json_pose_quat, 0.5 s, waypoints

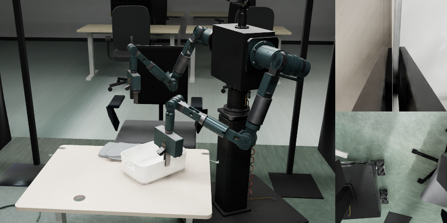R 429 -425 197, 2 0 -100, -4 -100 0, 80. L 447 175 81, 3 -11 -99, 31 -95 11, 3. Camera 994 1672 909, -32 -88 -34, -94 35 0
{"right": {"position": [0.429, -0.425, 0.197], "rotation": [0.001, 1.000, -0.018, 0.011], "gripper": 0.080}, "left": {"position": [0.447, 0.175, 0.081], "rotation": [0.055, 0.986, 0.156, 0.006], "gripper": 0.003}}

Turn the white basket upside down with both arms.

{"right": {"rotation": [0.002, 1.000, -0.018, 0.011]}, "left": {"position": [0.468, 0.192, 0.080], "rotation": [0.055, 0.998, 0.016, -0.001], "gripper": 0.000}}
